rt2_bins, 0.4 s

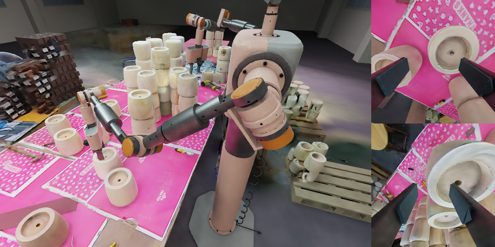R 361 -360 413, 13 -12 -98, 67 75 0, 48. L 635 294 198, 1 1 -100, 62 -78 -1, 78. Camera 53 746 806, 26 -77 -58, -95 -32 0

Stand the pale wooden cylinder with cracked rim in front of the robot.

0 130 126 109 128 128 128 118 128 128 128 128 128 128 0
